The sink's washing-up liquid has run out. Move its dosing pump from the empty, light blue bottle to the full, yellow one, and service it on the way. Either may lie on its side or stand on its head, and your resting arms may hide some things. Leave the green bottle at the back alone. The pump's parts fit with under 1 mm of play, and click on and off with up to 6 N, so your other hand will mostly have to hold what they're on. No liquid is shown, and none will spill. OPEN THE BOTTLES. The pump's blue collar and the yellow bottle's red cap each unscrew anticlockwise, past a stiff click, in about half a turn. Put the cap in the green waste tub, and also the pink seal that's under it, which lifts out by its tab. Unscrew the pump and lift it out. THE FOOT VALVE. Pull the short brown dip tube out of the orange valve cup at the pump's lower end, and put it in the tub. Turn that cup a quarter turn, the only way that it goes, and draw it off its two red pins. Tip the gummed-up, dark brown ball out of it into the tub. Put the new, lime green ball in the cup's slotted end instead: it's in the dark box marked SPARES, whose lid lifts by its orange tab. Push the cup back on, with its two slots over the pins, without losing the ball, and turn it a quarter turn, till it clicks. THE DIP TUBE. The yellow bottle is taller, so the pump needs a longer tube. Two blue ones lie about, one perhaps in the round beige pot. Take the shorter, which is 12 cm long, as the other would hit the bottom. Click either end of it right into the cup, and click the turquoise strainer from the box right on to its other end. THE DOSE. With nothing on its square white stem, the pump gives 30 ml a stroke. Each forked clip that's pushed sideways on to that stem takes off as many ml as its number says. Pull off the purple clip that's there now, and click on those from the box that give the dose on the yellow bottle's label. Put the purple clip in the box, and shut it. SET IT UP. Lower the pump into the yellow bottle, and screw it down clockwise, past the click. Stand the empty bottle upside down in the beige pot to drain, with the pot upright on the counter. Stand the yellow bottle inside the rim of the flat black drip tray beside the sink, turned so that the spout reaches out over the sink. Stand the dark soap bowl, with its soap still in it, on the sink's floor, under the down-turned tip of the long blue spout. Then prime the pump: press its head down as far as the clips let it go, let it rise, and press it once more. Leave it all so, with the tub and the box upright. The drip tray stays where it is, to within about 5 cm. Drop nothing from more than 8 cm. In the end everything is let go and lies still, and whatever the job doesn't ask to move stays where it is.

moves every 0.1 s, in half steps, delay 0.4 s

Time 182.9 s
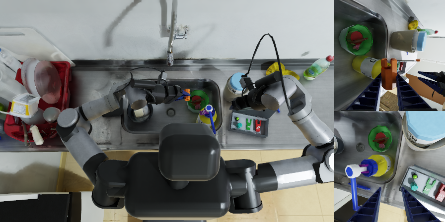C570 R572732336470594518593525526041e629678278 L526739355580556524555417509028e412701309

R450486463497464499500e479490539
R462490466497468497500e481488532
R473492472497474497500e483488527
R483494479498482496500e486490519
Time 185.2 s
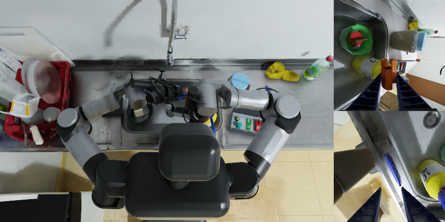C570 R529749311495598483532517593041e592677318 L526739355580556524555417509028e412701309

R522528506512476478500e439480504
R513514505507486486500e463490500
R505504502503496497500e487496499
R502502504
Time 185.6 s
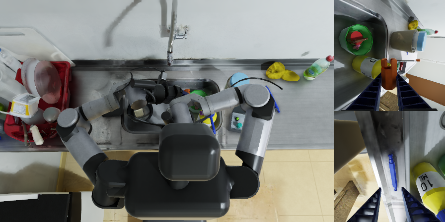C570 R531761309520598496505503600041e573673324 L526739355580556524555417509028e412701309

hold
hold
hold
R503522503e499514503
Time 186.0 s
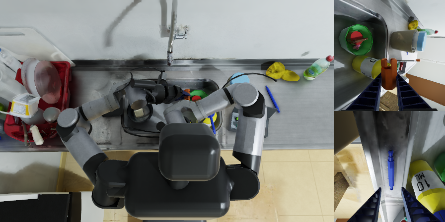C570 R532762310526597500499500600041e567671325 L526739355580556524555417509028e412701309

R514566503e500538506
R522576495e501546508
R516540491e500526504
R502510495
R500502496
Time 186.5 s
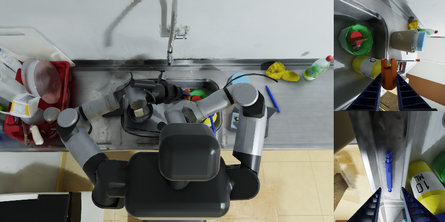C570 R534770311525597501499499600041e568673325 L526739355580556524555417509028e412701309

R500502496
R498502496
R498502496
R500502496
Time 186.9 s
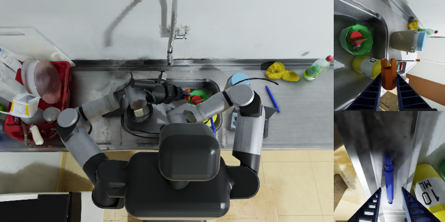C570 R535773310525597500500500600041e568677326 L526739355580556524555417509028e412701309

R498502496
R498502496
R498502496
R498502496
R498502496
R498502496
R498502496
R498502496499500498460
R498502496499500498460
R500502500500500500473
R502502499500500500488
R502502499500500500488
R502502499500500500488
hold
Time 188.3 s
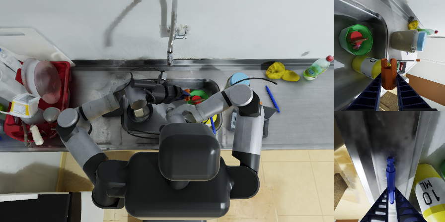C570 R535773310526597500499500600013e567677326 L526739355580556524555417509028e412701309

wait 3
R504498498498510501490e511500500
R507486495495532504490e535496496
R508468492490558508490e565490490
R504448494486580514490e591482479
R499434498485594517490e608480468
R496424506484598518490e608480457
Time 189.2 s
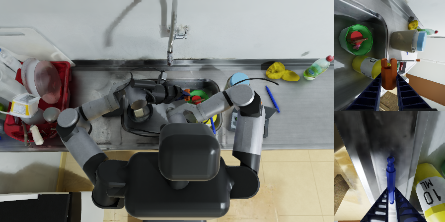C570 R536772309525597496510502600013e572676325 L526739355580556524555417509028e412701309

R492418512483592520490e602480449
R492420516485580517490e588482446
R494432516488562514490e563486454
R496456512493538509490e539490469
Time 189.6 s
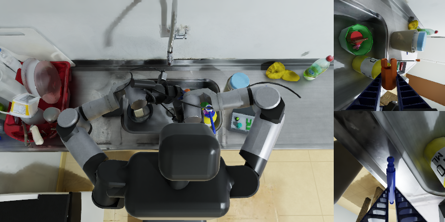C570 R536760307503597474568517572013e590673319 L526739355580556524555417509028e412701309

R499480507498514505490e516496487
R499494503
hold
hold
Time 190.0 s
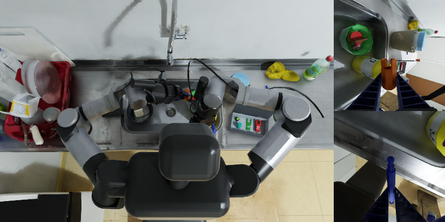C570 R535746310480593470590530532013e604670311 L526739355580556524555417509028e412701309

hold
hold
hold
R492492506495506504490e498502501
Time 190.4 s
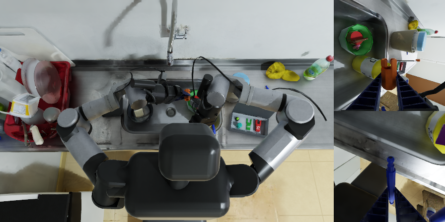C570 R535746310479593470590531531013e606670310 L526739355580556524555417509028e412701309

R471480525486522512490e499506503
R451466555480538524490e500512504
R444456580476546530490e498516505
R452456587480544530490e498516505
R472470568489530520490e499510503
R491490530495512509490e499504503
R498500505
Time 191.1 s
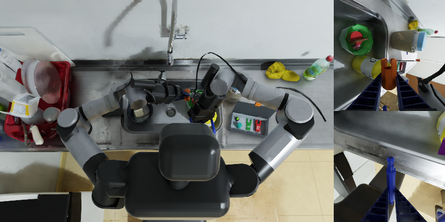C570 R526739319457583464588547505013e606672310 L526739355580556524555417509028e412701309

hold
hold
hold
R499504507499502498490
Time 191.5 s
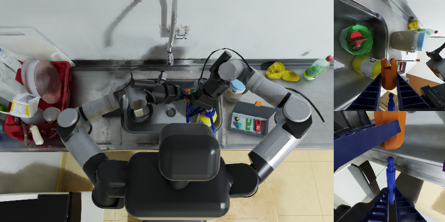C570 R523735328445577467583555491013e605673311 L526739355580556524555417509028e412701309

R497506514
R496506517502502499490
R498504512
R499502509
R501502508
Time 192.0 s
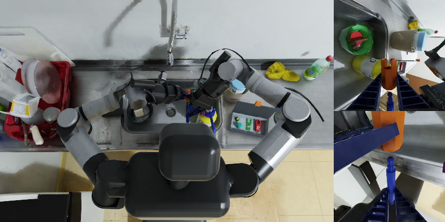C570 R522736330445577467583555490013e605674311 L526739355580556524555417509028e412701309

R502502510
R501502513
R501502513
R500502511
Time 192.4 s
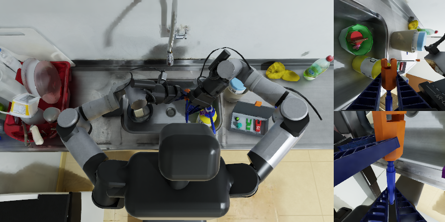C570 R522736331445577468583555490013e604674312 L526739355580556524555417509028e412701309

R502502510
R501500508
R501500508
R500502506
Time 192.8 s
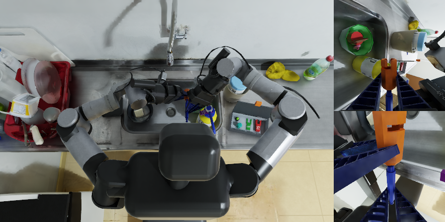C570 R522736334445577468583555490013e602674313 L526739355579556524556417509028e412701309

R501502508
R501502508
R501502508
R500502506
